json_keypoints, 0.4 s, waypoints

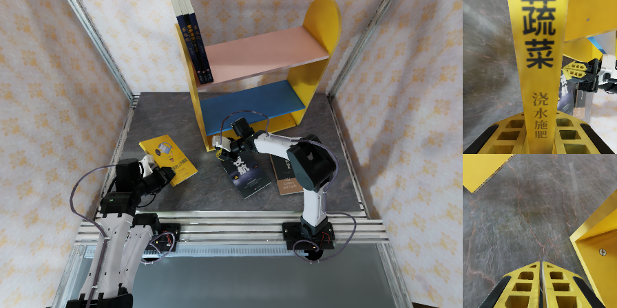R 320 55 67, 1 75 -66, 100 1 3, 0. L 191 226 153, 61 -47 -63, 26 -63 73, 12. Camera -112 1 854, 48 0 -87, -1 -100 0
{"right": {"points": [318.0, -35.4, 145.9, 309.5, 54.7, 66.4, 329.5, 54.9, 67.1]}, "left": {"points": [117.2, 282.6, 228.2, 195.1, 215.8, 164.0, 186.8, 235.8, 141.0]}}

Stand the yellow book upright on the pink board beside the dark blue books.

{"right": {"points": [314.8, -104.6, 150.9, 295.5, -16.8, 70.8, 315.4, -14.6, 70.9]}, "left": {"points": [100.6, 262.7, 247.6, 193.1, 214.3, 187.6, 189.1, 228.1, 173.7]}}
